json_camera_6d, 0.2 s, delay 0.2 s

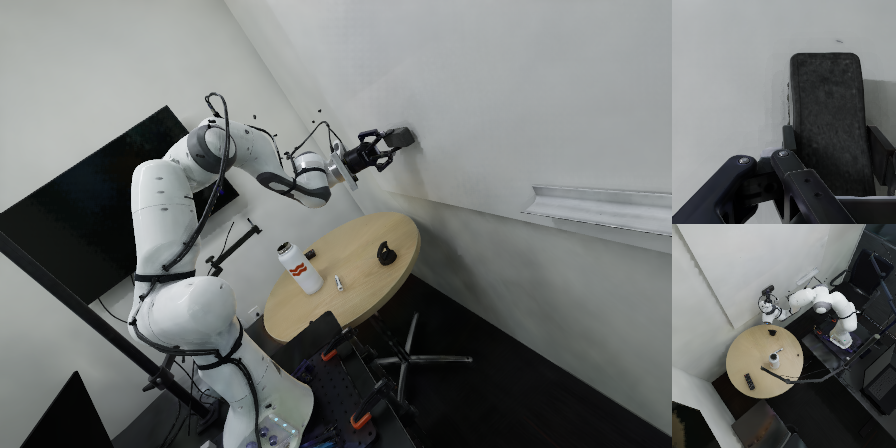R 179 -255 984, 80 -34 -49, 54 77 35, 48. Camera 647, -53 -77 -36
{"arm": {"position": [0.179, -0.255, 0.984], "rotation": [-0.254, 0.540, -0.802, 0.537, 0.769, 0.348], "gripper": 0.048}}

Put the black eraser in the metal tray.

{"arm": {"position": [0.176, -0.223, 0.939], "rotation": [-0.266, 0.538, -0.800, 0.512, 0.782, 0.356], "gripper": 0.008}}
